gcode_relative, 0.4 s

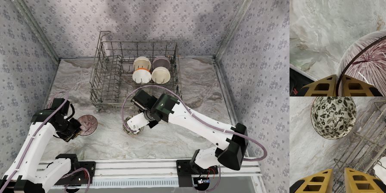R 198 -53 190, 30 22 -93, 75 55 37, 14. L 149 281 113, 9 -11 -99, 73 -67 15, 4. Camera -119 -48 902, 51 0 -86, -2 -100 -1

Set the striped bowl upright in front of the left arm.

T1 G91 G1 X-20.6 Y13.7 Z-23.7 A-2.0 B3.2 C0.6 S13.7
T2 G91 G1 X0.9 Y43.3 Z-9.9 A0.0 B0.2 C0.0 S0.0
